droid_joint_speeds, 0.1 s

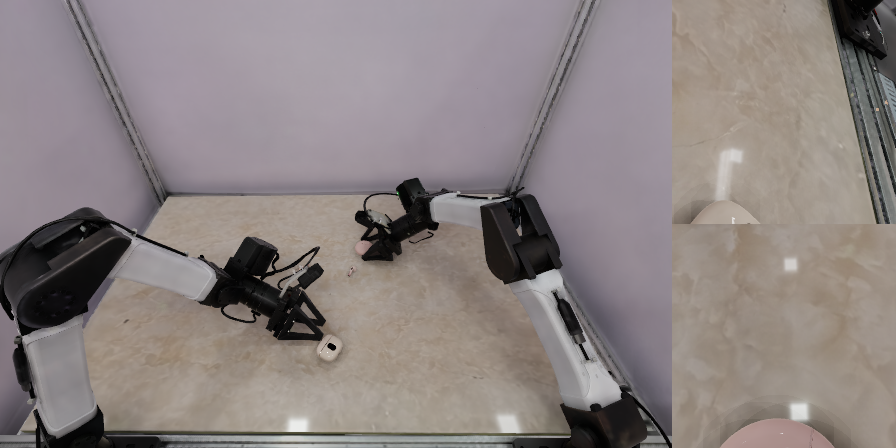R joints 21 149 118 -33 -47 -56, 491 -80 13, 2 78 -62, 100 -3 -1, 63. L joints -39 110 52 10 60 4, 213 36 76, -29 -88 -38, -79 1 61, 68. Camera -153 -16 674, 75 2 -67, 1 -100 -2

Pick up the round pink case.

[0.00, 0.01, 0.02, -0.03, 0.01, 0.00, 0.34, 0.00, 0.00, 0.00, 0.01, 0.00, 0.00, 0.23]
